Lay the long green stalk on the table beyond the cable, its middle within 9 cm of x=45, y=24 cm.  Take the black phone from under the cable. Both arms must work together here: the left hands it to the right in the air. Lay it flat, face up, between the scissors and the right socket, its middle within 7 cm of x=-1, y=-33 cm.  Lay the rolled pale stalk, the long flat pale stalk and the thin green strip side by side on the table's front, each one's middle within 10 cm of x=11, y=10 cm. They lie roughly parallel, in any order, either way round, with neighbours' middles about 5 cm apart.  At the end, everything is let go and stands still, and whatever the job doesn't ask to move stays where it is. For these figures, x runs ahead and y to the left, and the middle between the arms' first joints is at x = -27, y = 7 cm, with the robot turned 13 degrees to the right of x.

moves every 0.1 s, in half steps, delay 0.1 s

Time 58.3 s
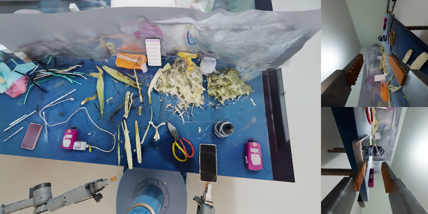C573 R536694221520499598501400499026 L436668226592500539500600500040

R503500545
R501494507
R497490471
R496482452498500499514
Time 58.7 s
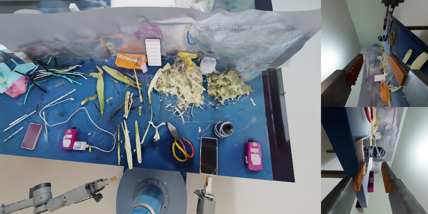C573 R536693226520500598500400500026 L436668226592500539500600500040

R497472446500500500514
R498476452500500500513
R498480461500500500509
R500490479
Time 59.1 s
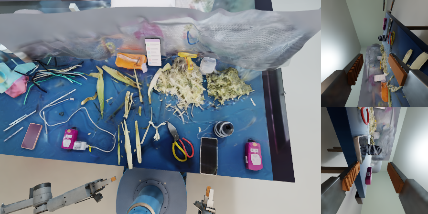C573 R536689216520500598500400500047 L436668226592500539500600500040

R500498496
hold
hold
hold
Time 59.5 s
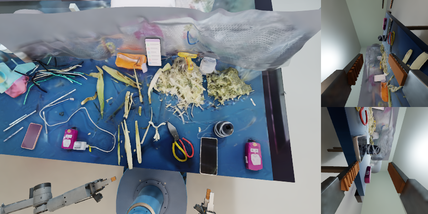C573 R535687214520500598500400499048 L436668226592500539500600500040

hold
hold
hold
hold
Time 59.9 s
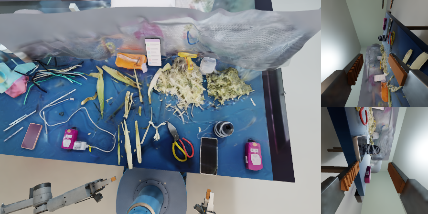C573 R535687214520499598500400499048 L436668226592500539500600500040

hold
hold
hold
hold
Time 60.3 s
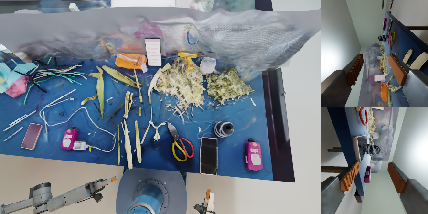C573 R535687214520499598500400499048 L436668226592500539500600500040

hold
hold
hold
hold
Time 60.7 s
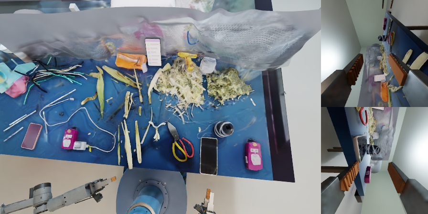C573 R535687214520499598500400499048 L436668226592500539500600500040

done
